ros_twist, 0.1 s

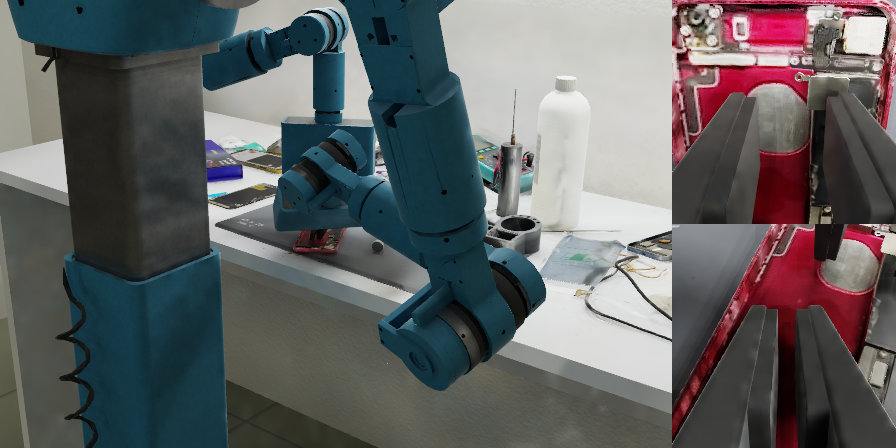R 347 14 17, 51 58 -63, 75 -66 0, 5. L 398 29 24, 0 1 -100, 49 -87 0, 18. Camera -682 -830 512, 74 58 -34, 62 -79 0

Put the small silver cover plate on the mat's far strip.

right_twist: {linear: {x: 0.000, y: 0.000, z: 0.000}, angular: {x: 0.00, y: 0.00, z: 0.00}}
right_gripper: {position: 0.004}
left_twist: {linear: {x: 0.013, y: -0.009, z: 0.000}, angular: {x: 0.00, y: 0.00, z: 0.00}}
left_gripper: {position: 0.018}
